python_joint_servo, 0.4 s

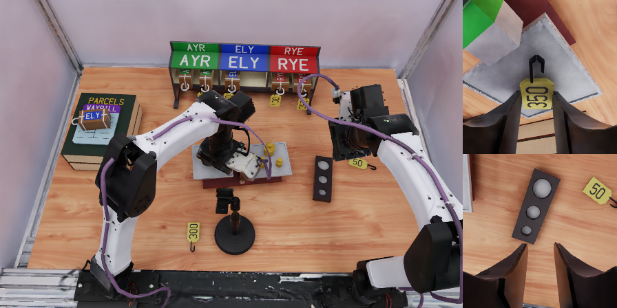R joints 9 80 68 -50 -2 -2, 309 -253 168, 47 10 -88, 22 -98 1, 30. L joints -40 118 101 -73 0 81, 324 82 104, 0 0 -100, -86 51 0, 31. Camera -164 16 965, 50 1 -86, 2 -100 0
right.servo_j([0.162, 1.397, 1.191, -0.869, -0.039, -0.043])
right.gripper.move(0.030)
left.servo_j([-0.703, 2.055, 1.757, -1.276, -0.002, 1.415])
left.gripper.move(0.031)

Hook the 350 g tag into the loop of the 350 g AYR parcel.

left.servo_j([-0.489, 1.650, 1.384, -0.828, 0.194, 1.167])
left.gripper.move(0.019)
